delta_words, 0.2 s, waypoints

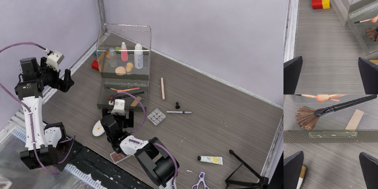R -103 1115 617, 7 30 95, 100 1 -7, 88. L -342 940 701, 44 50 75, 86 1 -51, 89. Camera 1215, 0 84 54, 100 0 0

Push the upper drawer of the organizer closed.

R left 1 down 12 away 13 tipaway 2 open 1 L right 0 tipaway 0 close 1
